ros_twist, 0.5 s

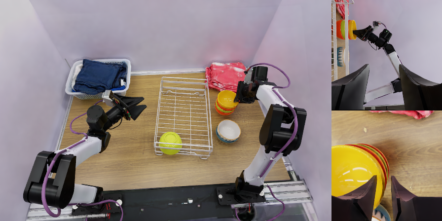R 442 -390 105, 58 1 -81, -16 -98 -13, 24. L 339 98 263, 66 -75 6, 1 10 100, 50. Camera -134 25 896, 56 -3 -83, -6 -100 0

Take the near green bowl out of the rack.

right_twist: {linear: {x: -0.009, y: 0.014, z: 0.092}, angular: {x: 0.00, y: 0.04, z: 0.03}}
right_gripper: {position: 0.024}
left_twist: {linear: {x: 0.000, y: 0.000, z: 0.000}, angular: {x: 0.00, y: 0.00, z: 0.00}}
left_gripper: {position: 0.050}
